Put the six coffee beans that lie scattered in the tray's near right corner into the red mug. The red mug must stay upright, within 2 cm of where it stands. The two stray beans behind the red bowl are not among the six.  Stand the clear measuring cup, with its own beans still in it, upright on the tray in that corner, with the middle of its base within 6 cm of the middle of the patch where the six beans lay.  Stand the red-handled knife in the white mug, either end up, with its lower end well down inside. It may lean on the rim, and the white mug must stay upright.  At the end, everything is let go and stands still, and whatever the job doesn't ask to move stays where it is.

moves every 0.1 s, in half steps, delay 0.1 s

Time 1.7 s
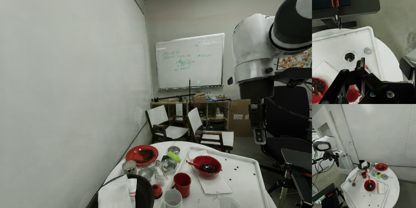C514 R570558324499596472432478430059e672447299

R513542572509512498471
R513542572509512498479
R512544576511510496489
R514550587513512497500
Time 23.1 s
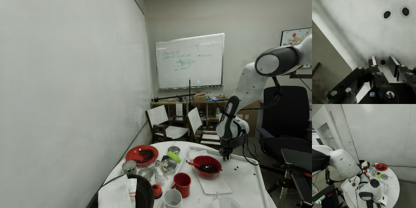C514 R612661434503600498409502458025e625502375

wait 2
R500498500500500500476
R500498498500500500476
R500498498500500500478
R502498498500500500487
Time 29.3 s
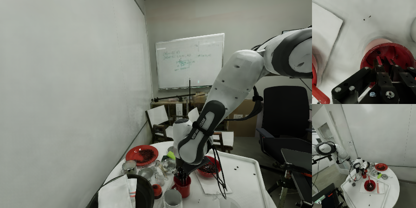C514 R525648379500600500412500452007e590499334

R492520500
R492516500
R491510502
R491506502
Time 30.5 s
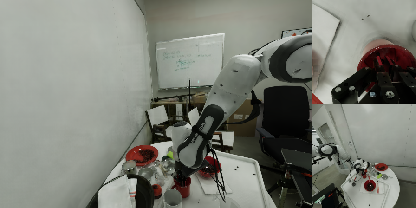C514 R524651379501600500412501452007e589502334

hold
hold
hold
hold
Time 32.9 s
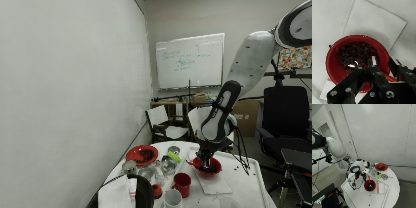C514 R562636397501600501410502457025e606480343

R596490510
R583488505495504503500
R585492506
R584496508
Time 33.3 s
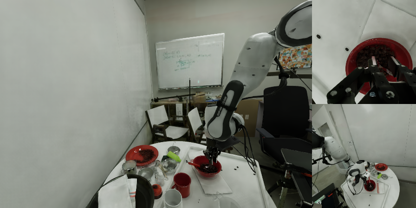C514 R574637401502600501409502459025e610479348

R590500509497502503500
R578498506
R580504507499504504500
R582510509
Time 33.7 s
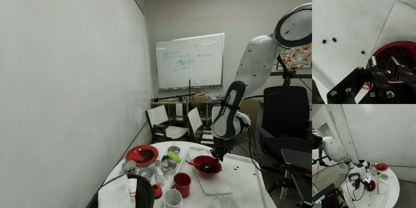C514 R586639405501600500408501460025e615479353

R587516512
R576516508498502502500
R579520513
R579524513500504502500
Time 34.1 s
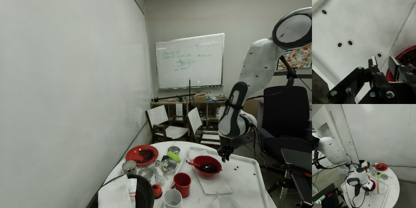C514 R597642409501600500408501462025e620480358

R585530516
R574526510
R575534512498502500500
R573538511500502500500
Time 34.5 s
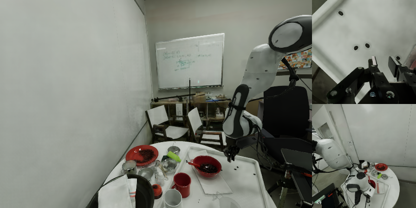C514 R608646412500600500407500464025e625483364

R568542515
R560540515500502502500
R543544511
R525542507
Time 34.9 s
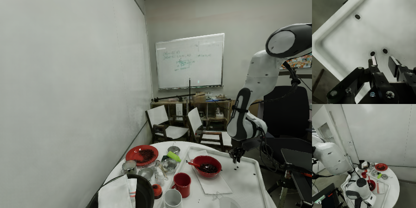C514 R617651414500600500406500465025e629487369

R511540504
R506536501
R506530501
R508526502
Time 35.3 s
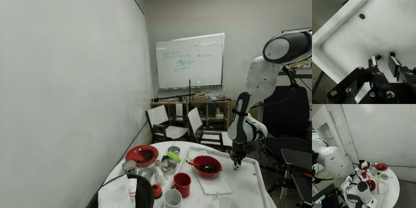C514 R619657415500600500406500466025e630492373

R510520502
R510518502
R510514500
R508512500
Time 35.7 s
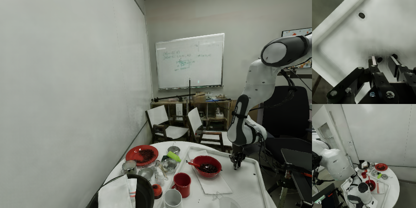C514 R619660415500600500406500466025e630494374

R508510500
R508510500
R508508500
R510506500
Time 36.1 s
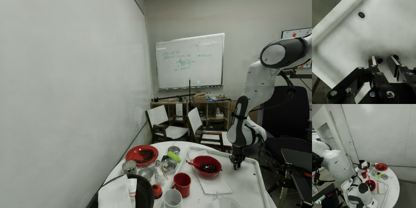C514 R619661415500600500406500466025e630496374

R510506500
R510506500
R511506498
R511506498
R509506498
R509506498
R507506497
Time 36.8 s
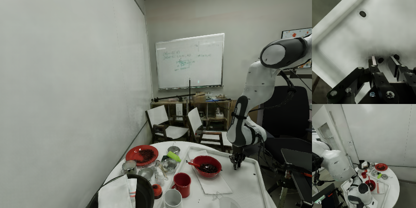C514 R619661416499600500406499465025e630496375

R507506497
R507502497500500498476
R507498497500500498476
R507498495500500498478
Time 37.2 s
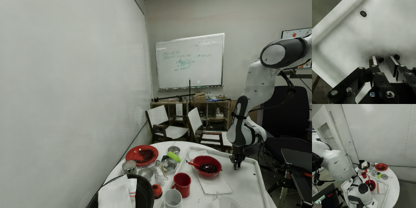C514 R619661416499600500406500465018e630496375

R506498493498500500487
R506498493498500498493
R506498493498500498493
R506492493498502498493
R506484493
R506460493
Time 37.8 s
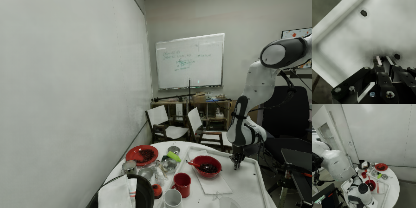C514 R619661416499600500406500465008e630496375

R502434490
R484422470498498500493
R462414447
R448416426
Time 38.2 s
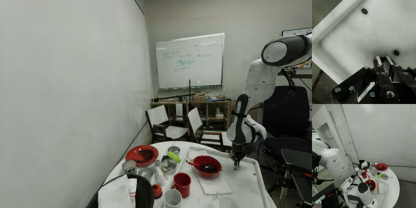C514 R619658417499600501406500465008e630494374

R437430411497498497493
R433442404
R433450404497500497493
R454458427
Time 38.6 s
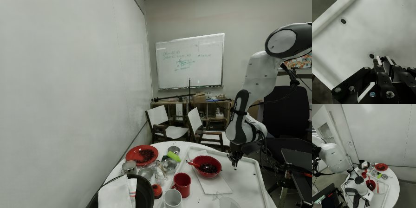C514 R609651407499600501408500461008e625487366

R454460435
R452460439500502500493
R440458434
R450462444
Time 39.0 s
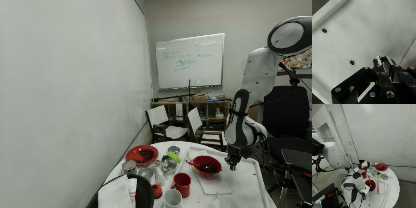C514 R601650398500600500409499460008e619484361

R444460445500502498493
R437460448
R430460444500502498493
R446462454
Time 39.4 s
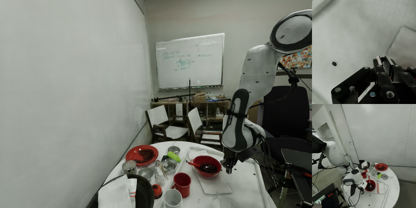C514 R591648392499600500409499458008e614483355

R442462457
R438462462497502497493
R426462462
R439464469
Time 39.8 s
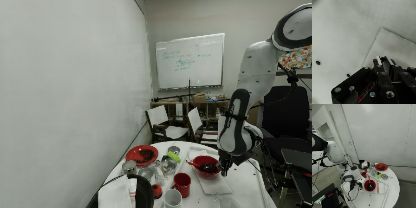C514 R581646386499600501410500456008e609482349

R433466467
R429466469497502497493
R421466467
R436468472
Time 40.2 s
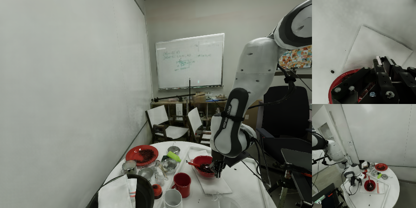C514 R570644382499600501411499455008e605481343

R434470476497502495493
R428470481
R418470483497500495493
R433476486
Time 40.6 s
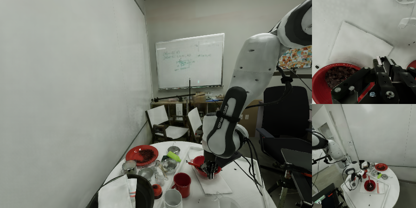C514 R559641379498600501411499454008e602481337

R432480492
R431484500499500494493
R420484503499500494493
R436488503499500494493
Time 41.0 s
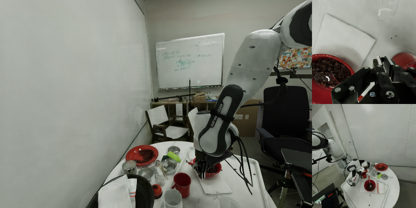C514 R547638378497600500412497453008e599482334

R432488504500500492493
R427490507500500492493
R414488510500500492493
R431488508502500492493
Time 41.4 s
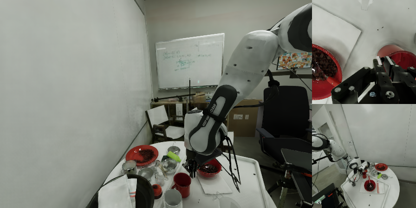C514 R536637378497600499412497452008e596485332

R445516507502500492493
R462536506502500492493
R470550506502502492493
R474550505502502492493
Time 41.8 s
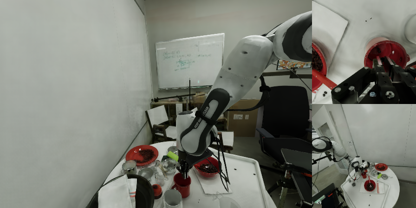C514 R527638379496600499413497451008e593490332

R477536501500502492493
R482526498499502494493
R486518497499502494493
R493514496499504494493
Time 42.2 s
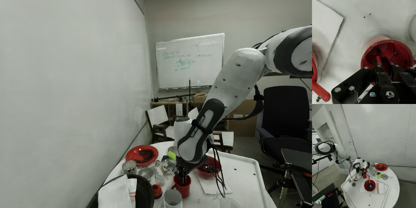C514 R525646380498600500413498450008e590498333

R495512497499504494493
R497512497499504494493
R497510497499504496493
R495510495
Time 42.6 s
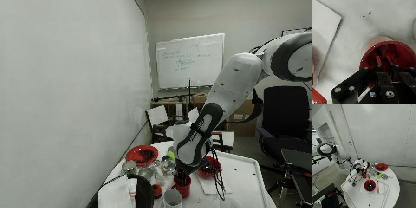C514 R525649380498600500413498450008e589500333

R495506497
R495500497
R494496499
R494492499
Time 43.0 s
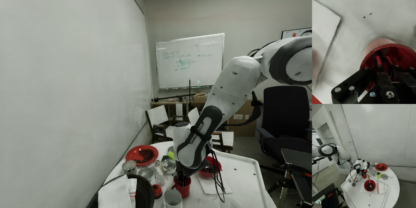C514 R525652380499600500413499450008e588502334

R494490499
R494490499
R495490497
R497492497
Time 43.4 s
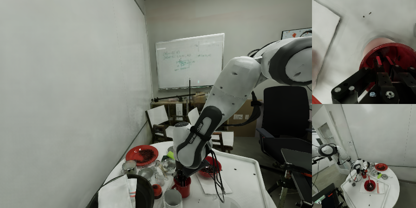C514 R524652380499600500413499451008e588503334

R499492496
R503494497
R502494498
R502496498
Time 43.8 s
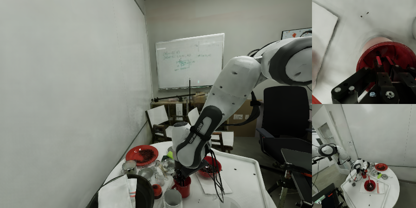C514 R524651380499600500412499452008e588503334

R502496498
R502496498
R502496498
R502496498
R502496498
R502496498
R502496498
R502498498
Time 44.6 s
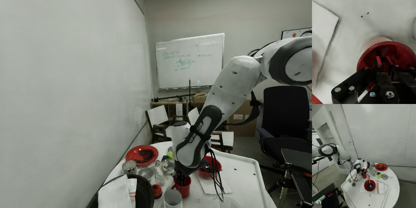C514 R524651380500600499412500452008e588503334

hold
hold
hold
hold
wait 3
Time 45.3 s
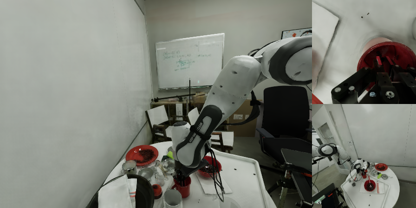C514 R524651380500600499412500452008e588502334

hold
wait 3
R500498500502498500517
R500496500502498500517
R500470500502498500517
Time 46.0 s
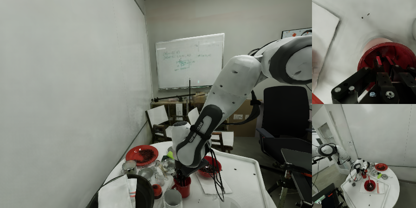C514 R524651380500600499412500452012e589502334

R498446500502500500507
R519414508
R542390513
R574410520501498496500
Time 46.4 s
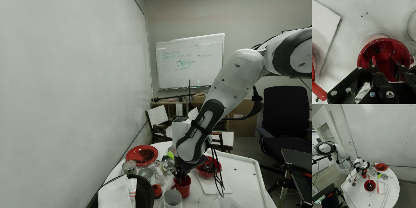C514 R524644381499600500412499452024e591497333

R595440524
R605470524498494498500
R586490520
R581496525
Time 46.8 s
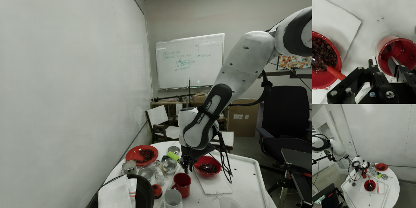C514 R536635384501600499413500451024e596486334

R574498526
R580496529503496503500
R561496523
R562494525503496505500
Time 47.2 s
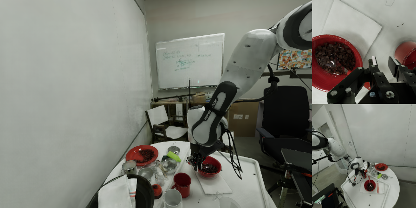C514 R549635388502600499414501450024e600482337

R566492528503496505500
R577492533501496504500
R562492527
R563492530503498505500
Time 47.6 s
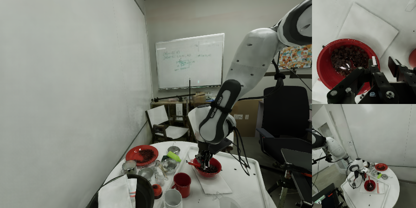C514 R560635391502600499414501448024e604480340

R565494530503496505500
R575496532503496505500
R559498529503498505500
R563502532503498505500
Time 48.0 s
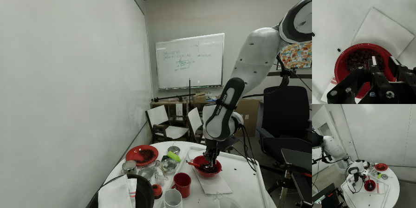C514 R571635395502600498415501447024e609477343

R566506535503498505500
R574510536503496505500
R559508531505498505500
R560514533505498505500
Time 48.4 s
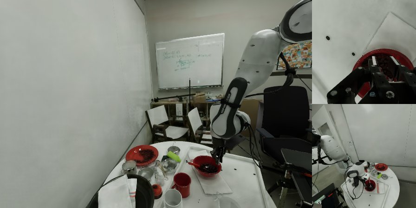C514 R582636399502600498416501445024e613476348

R562520534505498505500
R570526537503498505500
R556524534
R560532537503498503500
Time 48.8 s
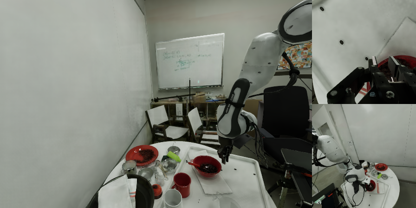C514 R592638402501600498417500444024e618477353

R561542540505498503500
R569552541506496501500
R556548536506498501500
R556558536
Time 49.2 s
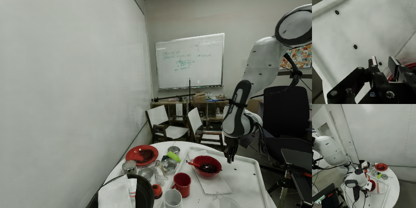C514 R602641405500600497418499443024e623478358

R549564537
R549568537506498501500
R543566538506498501500
R529566537
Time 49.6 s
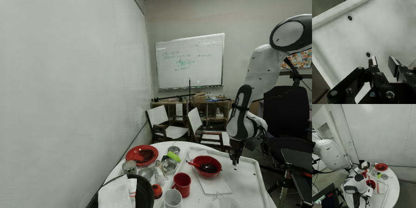C514 R610647406500600498418499443024e626482364

R513562535
R502558531
R498554530
R498550528
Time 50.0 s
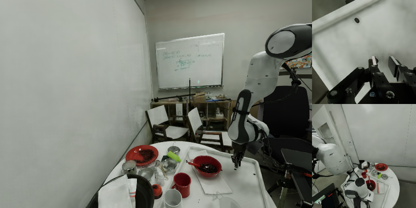C514 R614653408500600497418499443024e627487368

R500544529
R500540529
R500536527
R500534527
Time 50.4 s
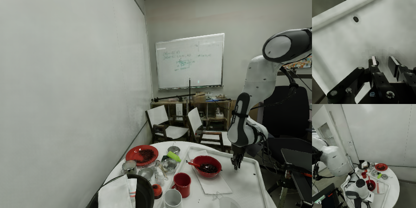C514 R614657408500600497418499443024e627491370

R500532527
R500532527
R502532527
R503530525
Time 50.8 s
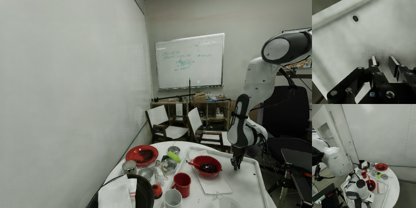C514 R614658408500600497418499443024e627492371

R503526525
R501524525
R501522525
R501522525
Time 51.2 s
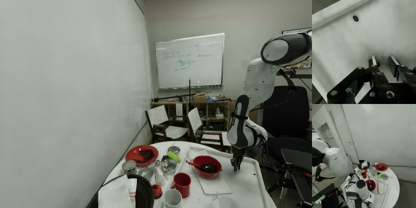C514 R614659408500600497418499443024e627493371

R502520521
R503516515
R500510508
R500500500
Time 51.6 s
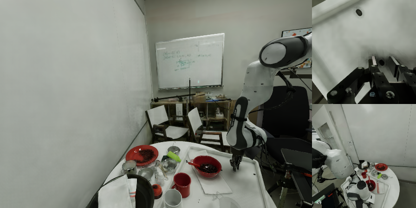C514 R614661411500600500418500442024e627495373

hold
R500498498
hold
R500496498500500500476
R500496498500500500476
R501496496500500500479
